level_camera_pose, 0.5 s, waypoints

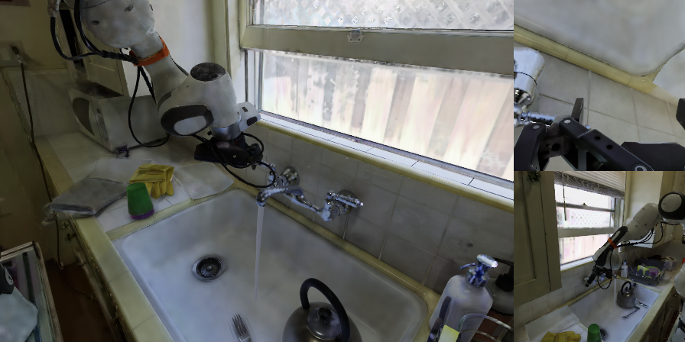R -46 376 750, 16 87 47, -95 0 32, 89. Camera 547, 0 47 89, 100 -1 0
R488594437516587547405500532089

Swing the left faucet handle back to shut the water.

R492595443515587548405500531088
